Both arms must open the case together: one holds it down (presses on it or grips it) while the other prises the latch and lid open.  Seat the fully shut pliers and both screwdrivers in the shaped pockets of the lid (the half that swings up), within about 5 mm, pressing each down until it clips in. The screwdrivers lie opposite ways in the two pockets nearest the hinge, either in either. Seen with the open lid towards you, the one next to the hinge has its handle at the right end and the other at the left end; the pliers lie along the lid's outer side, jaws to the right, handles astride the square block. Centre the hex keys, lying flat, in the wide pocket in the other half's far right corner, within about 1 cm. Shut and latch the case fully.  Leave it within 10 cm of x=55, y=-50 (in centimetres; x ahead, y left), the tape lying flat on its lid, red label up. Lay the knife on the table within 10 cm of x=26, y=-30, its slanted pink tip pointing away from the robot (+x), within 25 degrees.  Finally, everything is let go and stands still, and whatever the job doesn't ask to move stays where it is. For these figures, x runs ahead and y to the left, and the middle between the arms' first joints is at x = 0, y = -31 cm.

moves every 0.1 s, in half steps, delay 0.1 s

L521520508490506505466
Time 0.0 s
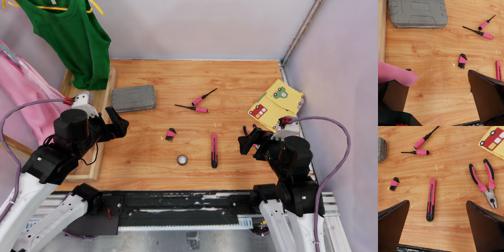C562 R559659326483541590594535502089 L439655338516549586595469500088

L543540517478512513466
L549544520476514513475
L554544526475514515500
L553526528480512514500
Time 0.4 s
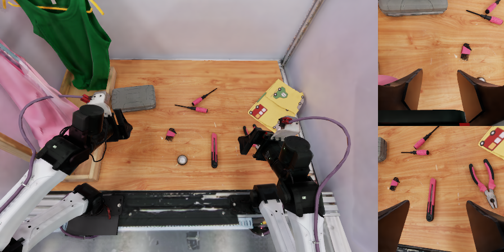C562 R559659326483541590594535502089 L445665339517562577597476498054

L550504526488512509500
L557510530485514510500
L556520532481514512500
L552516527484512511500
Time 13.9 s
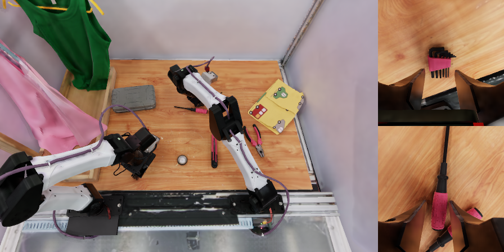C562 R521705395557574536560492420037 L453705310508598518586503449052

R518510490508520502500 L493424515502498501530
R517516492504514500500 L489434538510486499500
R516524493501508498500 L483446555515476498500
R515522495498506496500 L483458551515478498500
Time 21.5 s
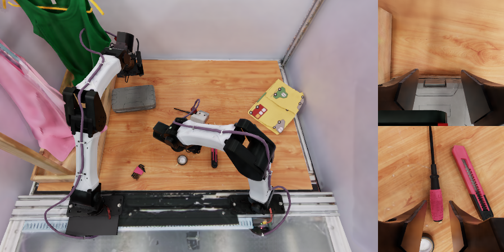C562 R515697339544572553586484451035 L435691421488580559598501518066

R438428560499466551500 L504576493
R421440569500460558500 L509560473494504499500
R412452571500456561500 L516530458490506497500
R412458568500452561500 L522502445489506495500
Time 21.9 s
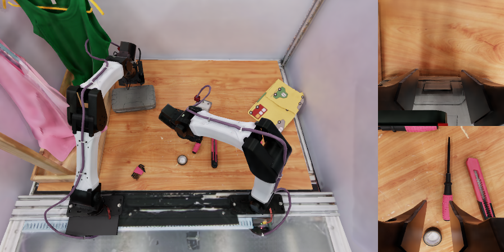C562 R512692347526581553591497459035 L435703417488584553598503518066

R407458568502450562500 L526486429484506495500
R404450570504450563500 L529474417481508493500
R400440573506450567500 L530468408478508494500
R400438573506450567500 L535470404478508494500
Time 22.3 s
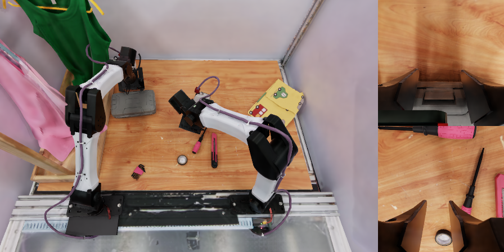C562 R506694355500588548595515473035 L435706410490588546599503516066

R398438576509450566500 L536472398476508493500
R396438579509448566500 L530458427483506494500
R391430583512448568500 L521440457487504494500
R391418583516448570500 L516424486493502496500
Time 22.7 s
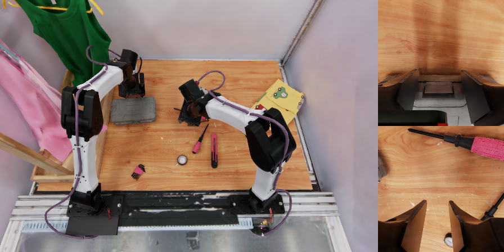C562 R501696362476588541593533483035 L438705401493592539599503512066

R394412583517450571500 L512410503
R393412576517450571500 L507432497499500497460
R395414569517450571500 L499468478496500500460
R392418558518456563465 L492498463490500501460
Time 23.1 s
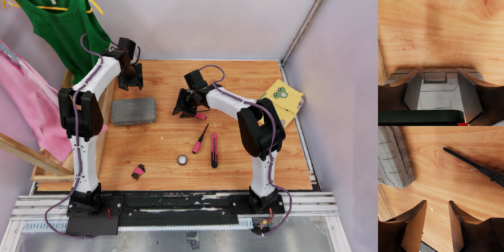C562 R492696372450581531584554494035 L439693403495591541599500511055

R389418547521462555465 L487498464490500501472
R383420534523470542477 L487488471495500501477
R381424526526478534500 L491478480498500499491
R381428514526482527500 L494478482
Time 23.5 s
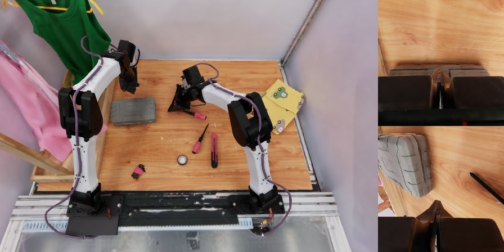C562 R481698380432570522572569501000 L438695400494593536599502511000

R386432506522486525500 L499476483
R400432507521490522500 L499476483
R426430518520494521500 L500474484
R434430523521496520500 L499476486
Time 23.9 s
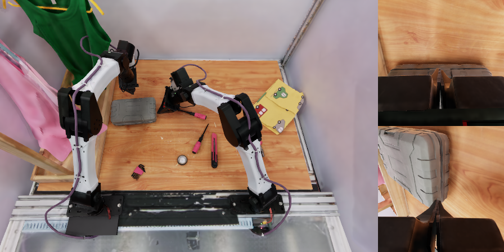C562 R470699377429568519570571506000 L437696400494593536599502511000

R438428525521496520500 L501478491
R435430522521496520500 L502488497
R435432514521494520500
R437436511519494519500 L501508498
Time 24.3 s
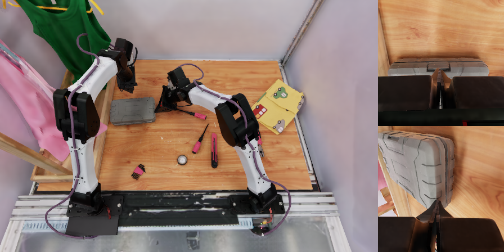C562 R467699379429567520569572506000 L437691398495593537599501511000

R439438512519494519500 L501510498
R439440512520494517500 L502510501
R440442510520494517500 L502508501
R444440511520494517500 L502508501
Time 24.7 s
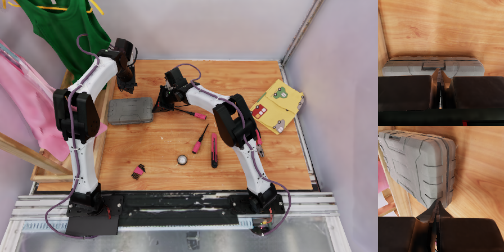C562 R464699379429567521569572506000 L437691398495593537599501511000

R450440509517494518500 L502508501
R452440510517494518500 L502508501
R452440510517494518500 L502508501
R452440510517494518500 L502506501
R452442510517494518500 L502506501
R454442510517494518500 L502506501
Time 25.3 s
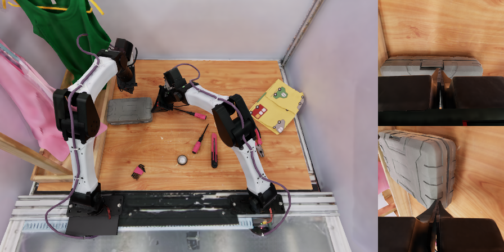C562 R463699379429567521569572506000 L437691398495593537599501511000

R458444507517494518500 L502506501
R464448509517494515500 L502506501
R467450508516494517500 L502506501
R469450509514494516500 L502506501
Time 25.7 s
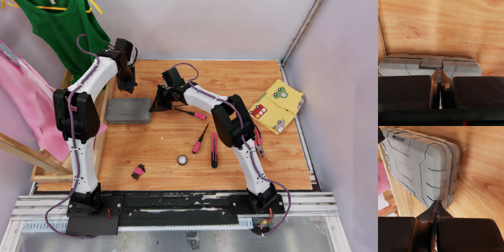C562 R461697379428566522568572507000 L437691398495593537599501511000

R476460504511494513500 L499506502
R498478503504498505500 L499504502
R518498509
R522506506496504495500
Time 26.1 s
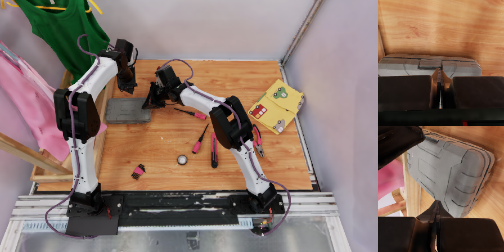C562 R454691379422558523562577516000 L437692398495593536599501511000

R520506503
R520506503
R516506500
R511504497
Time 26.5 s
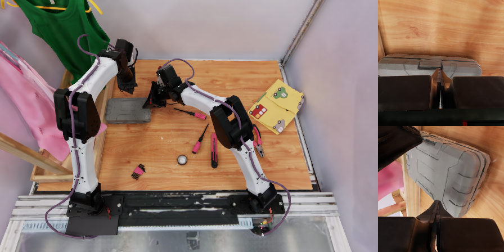C562 R455692380422559524562577515000 L437692398495593536599501511000

R506502494
R501500494
R500498496
R499496497
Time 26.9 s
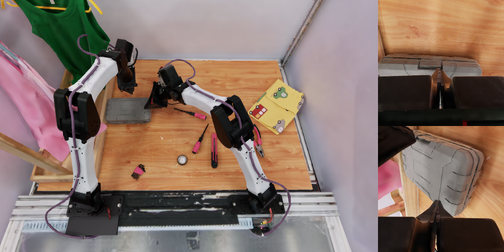C562 R457693380424560523564576513000 L437692398495593536599501511000

R499496497
R499496497
R493502500502502501500 L493502500502502501500
R486506503502504501500 L488506500502504501500
R482512506502506501500 L485508498500506500500
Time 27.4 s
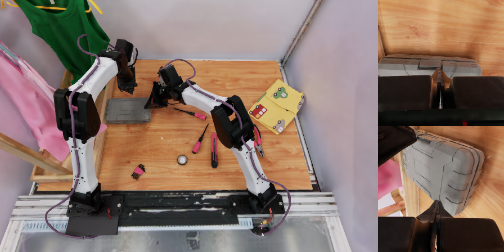C562 R457692380423560523564576513000 L437693398495593536599501511000

R484512507502506501500 L484506495500506500500
R479514508502506501500 L480500497502506501500
R475518506502508501500 L478500498502506501500
R473522507502508501500 L478498498503506499500
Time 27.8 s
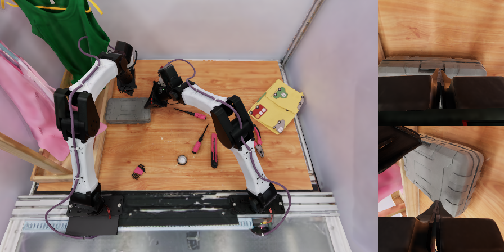C562 R456692380424560525564576512000 L436695397495594535600502508000

R470524507502508501500 L478494498503506499500
R474526508500506500500 L482490499504506500500
R480526509 L487484499505504499500
R483526508 L492480502505504499500
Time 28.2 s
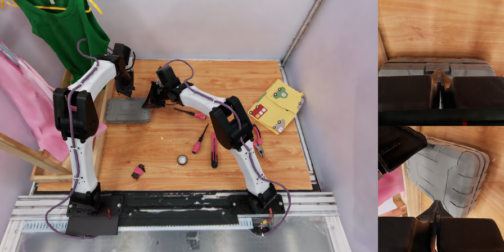C562 R454692380424560527564576511000 L434698397496594534600502506000

R485526510 L492476502505502499500
R485526510 L492476502
R485526510 L490474501
R486524508 L492476502
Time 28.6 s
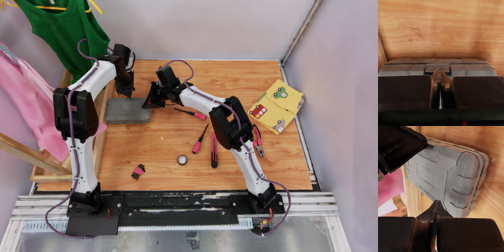C562 R454692380425560528564576510000 L434698397496594534600502505000

R487518506 L495476501
R491504504 L498482499
R495492504 L501492498
R498492503
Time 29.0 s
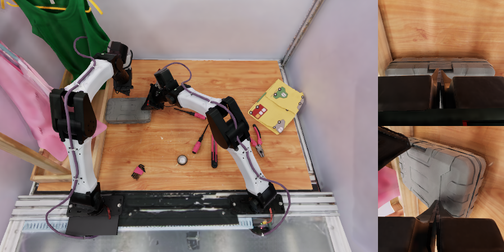C562 R453696381425560528565576509000 L433694397497593537600502505000

L501508498
L501508498
L501508498
L501508498
L501506498
L501506498
L502506501
L502506501
L502504501
L502504501
L502504501
L502504501
L502504501
L502504501
R500510504498502503500 L500512500
R498520508499502506500 L499518502
R498538508499502506500 L499522502
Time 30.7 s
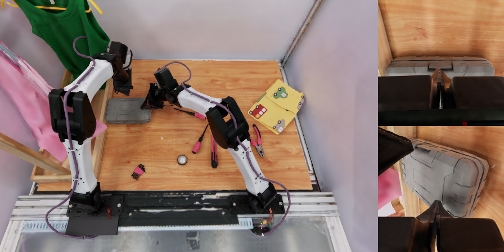C562 R452695381425559529564576510000 L433694397497593537600501505000

R500556504 L500528500
R504580498495500501500 L499532497
R508592495491500499500 L499532497
R509576494492500498500 L500528496
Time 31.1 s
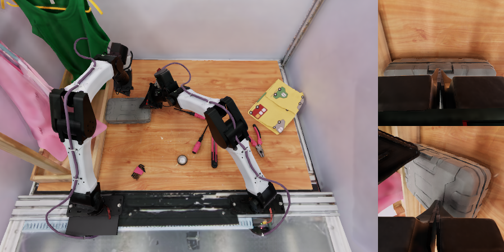C562 R450696383422555531560579512000 L433696397497593537600501505000

R515576490490500494500 L499524495496500500500
R520578486488502488500 L499520486
R522578487487502487500 L500514477
R521578485487502487500 L500514472
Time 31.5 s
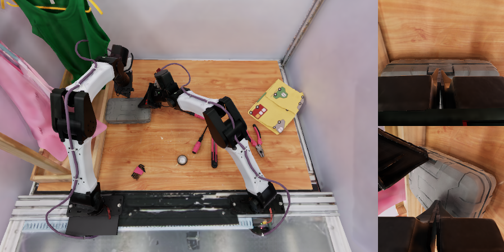C562 R449696384420551531557581514000 L433698397497593537600501505000

R523578486485502486500 L499512467495500501500
R521576485485502486500 L499522467487500502500
R521574485486502484500 L496528467483498501500
R521574485485502482500 L494532468482498503500
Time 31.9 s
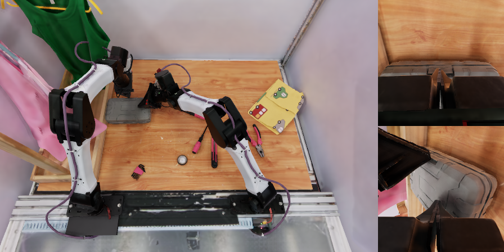C562 R449696384419549531555582514000 L433698397497592539600501505000

R523574486485502482500 L494536468479498504500
R523574486485502482500 L494542468476500504500
R523574486485502482500 L493548470475500503500
R524574484485502482500 L493552470475500503500
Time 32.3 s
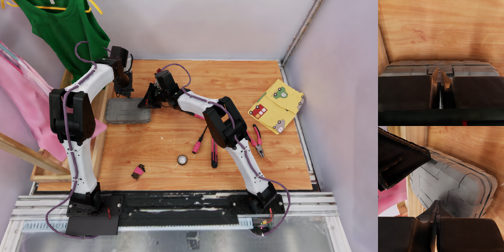C562 R449696384418549531555582514000 L433698397497592539600501505000

R524574484485502482500 L494552468475500503500
R523574486485502482500 L496550465475500503500
R523574486485502482500 L495548462476500504500
R523574486485502482500 L493534461477500503500
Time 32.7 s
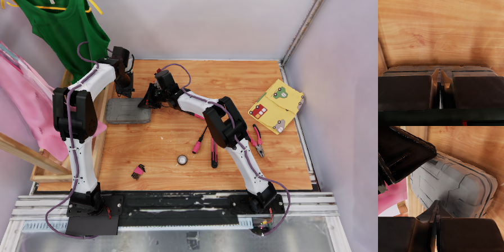C562 R448696384418549530555583514000 L433701398497593537600501505000

R523572486487502483500 L495524457480500502500
R523572486487502483500 L495524457480500502500
R523572486488504481500 L495524457480500502500
R523572486486504480500 L494524459480500502500
R523572486486504480500 L494524459480500502500
R524572487486504480500 L495508481490498501500
R523572486488504481500 L496492502500498500500
R523572486488504481500 L498470499
R523572486488504481500 L498448496
R524572487486504480500 L498452492
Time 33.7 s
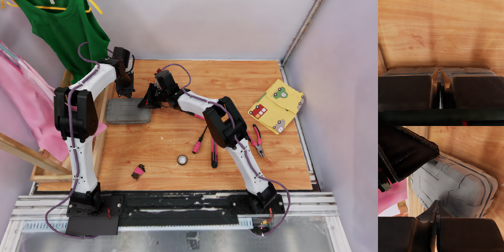C562 R448696384418548530554583515000 L433701398497593537600502505000

R524572487486504480500 L498460487
R524572487486504480500 L498472487
R524572487486504480500 L500472488
R523572488486504480500 L500472488
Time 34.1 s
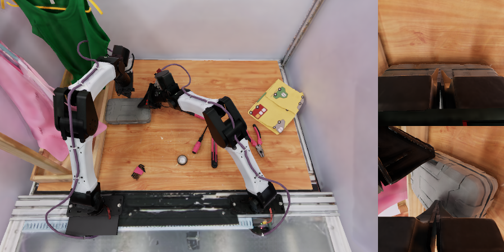C562 R448696384418548530554583515000 L433700398497593535600502505000

R523572488488504481500 L498472487
R523572488488504481500 L498472487
R523570488488504481500 L497472489
R524572487486504480500 L498472487
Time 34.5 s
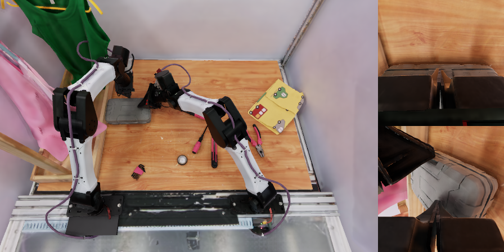C562 R448696384418548530554583515000 L433700398497593536600502505000

R524572487486504480500 L498474492
R523572488486504480500 L499480495
R525572490488504481500 L501488505
R525572490488504481500 L503496518508498498500
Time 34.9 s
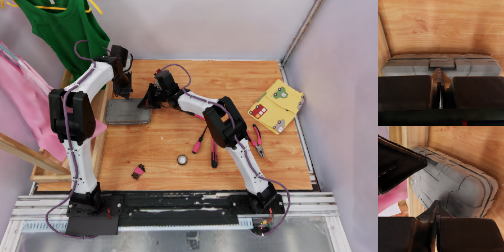C562 R448696384418548529554583514000 L432697393496595532600503505000

R525572490488504481500 L505494531513498498500
R523572488486504480500 L504494533515498498500
R523572488486504480500 L505494534515498498500
R523572488486504480500 L505494531513500498500
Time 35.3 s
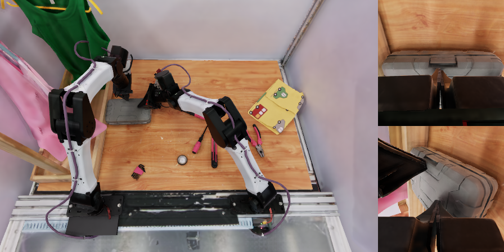C562 R448696384418548529554583514000 L432697392496595531600503505000

R523572488488504481500 L504494524510500499500
R523570488488504481500 L502496515505500499500
R523570488488504481500 L501498510
R523572488486504480500 L500498504
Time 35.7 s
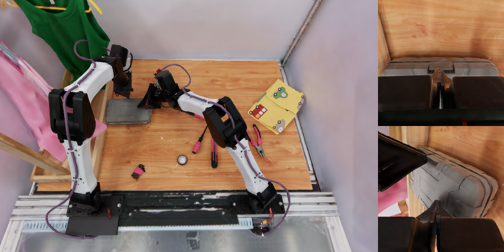C562 R448696384418548529554583514000 L433697395496593536600501506000

R523572488486504480500
R523572488486504480500
R523572488488504481500
R522570490488504481500 L502504501
R522570490488504481500 L500510500
R525572490488504481500 L500514500
R525572490488504481500 L500520500
R523572488486504480500 L500524493
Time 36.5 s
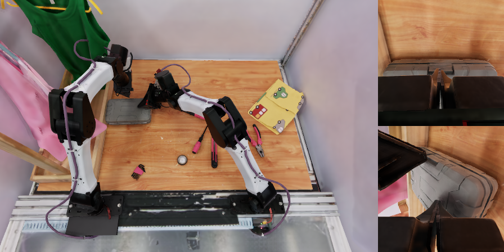C562 R448696384418548529554583514000 L433697396497593537600501506000

R523572488486504480500 L499528483493500500500
R523572488486504480500 L499530478490500501500
R523572488488504481500 L498524480492500502500
R523570488488504481500 L497522482492500502500
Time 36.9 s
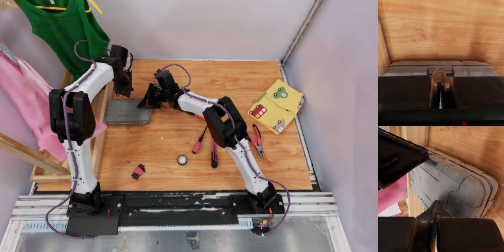C562 R448696384418548529554583514000 L433697396497593538600501506000

R523570488488504481500 L497522482492500502500
R523572488486504480500 L497522482492500502500
R523572488488504481500 L497522482492500502500
R523572488488504481500 L496520484493500500500
R523572488488504481500 L498514487495500501500
R525572490486504480500 L497512489
R525572490486504480500 L498512487495500501500
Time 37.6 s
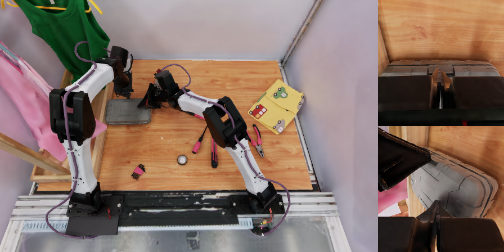C562 R448696384417548529554583514000 L433698396497593537600501506000

R523572488488504481500 L499508486
R523572488488504481500 L503506483497500501500
R523572488488504481500 L504506479
R525572490487504478500 L502508473
R523572488487504478500 L502512471493500500500
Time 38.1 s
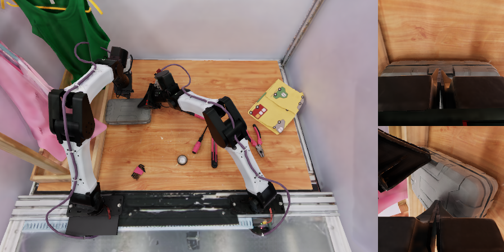C562 R448696384417548529554583514000 L433698396497592538600501506000

R523572488488504481500 L503514469489500503500
R522570490488504481500 L500522469485500502500
R524572491488504481500 L500530469480500502500
R525572490488504481500 L500532469479500504500
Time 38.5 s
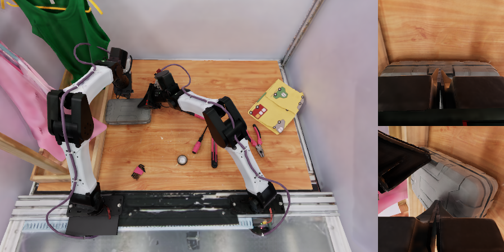C562 R448696384417548529554583514000 L433698396497591540600500507000

R525572490489504479500 L498538468477500503500
R523572488487504478500 L498544468475500503500
R523572488486504480500 L497550470473500502500
R525572490488504481500 L497552470472500504500
R522570490488504481500 L496552467472500504500
R523570488488504481500 L496552467475500503500
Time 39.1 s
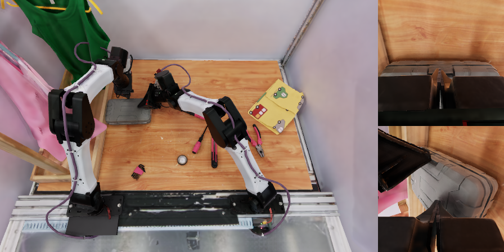C562 R448696384417548529554583514000 L433698396497592539600501507000

R523572488487504478500 L496552467476500504500
R525572490487504478500 L496552467477500503500
R525572490488504481500 L496552467477500503500
R522570490488504481500 L496552467477500503500
R522570490488504481500 L496552467477500503500
R523572488488504481500 L496552467477500503500
R525572490488504481500 L500526481487500502500
R523572488486504480500 L503500495497502501500
R523572488486504480500 L505500489
R523572488488504481500 L503498483
R523572488488504481500 L503498483
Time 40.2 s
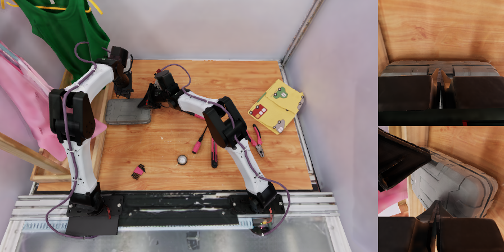C562 R448696384417548529554583514000 L433698396497593538600501507000

R523572488488504481500 L503500480
R523572488487504478500 L503504480
R525572490487504478500 L503508480
R525572490488504481500 L503514476492502502500
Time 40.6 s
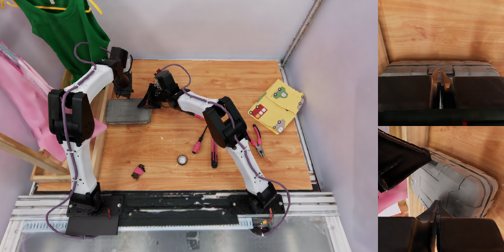C562 R448696384417548529554583514000 L433698396497592539600501507000

R524570491488504481500 L502518473489502503500
R524570491488504481500 L502526471485502502500
R523572488488504481500 L500532469482502503500
R523572488488504481500 L501536468480502502500
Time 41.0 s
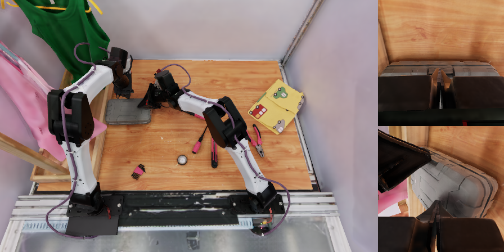C562 R448696384417548529554583514000 L433698396497592540600501507000

R523572488486504480500 L501542468477502503500
R523572488487504478500 L499548467476502504500
R523572488489504479500 L496552467474502505500
R523572488488504481500 L497556466472502504500
R524570491488504481500 L497556466472502504500
R525572490488504481500 L497556466475502503500
R523572488487504478500 L497556466475502503500
